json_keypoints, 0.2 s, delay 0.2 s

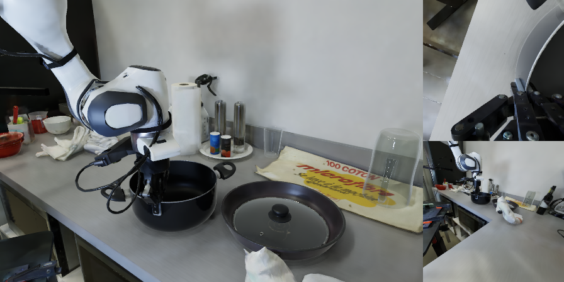R 449 100 83, 0 0 -100, 58 81 0, 4. Camera 329 -525 499, 36 86 -35, 92 -39 0
{"arm": {"points": [448.2, 100.0, 202.9, 441.8, 90.4, 82.9, 455.7, 109.7, 83.0]}}

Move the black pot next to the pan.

{"arm": {"points": [446.7, 99.6, 203.9, 431.4, 76.8, 83.8, 463.3, 122.2, 83.9]}}
